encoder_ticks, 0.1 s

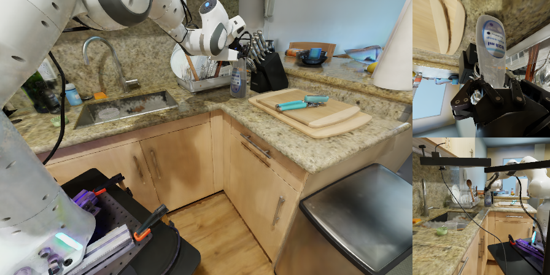R joints 0 50 1 -69 1 171 -2, 936 5 364, 79 1 -62, -1 100 -1, 58. Camera 49 -433 513, 66 52 -55, 59 -81 -6
2048,2612,2055,1260,2055,3993,2022,58

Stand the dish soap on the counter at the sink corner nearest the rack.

2054,2583,2050,1230,2054,3994,2028,18
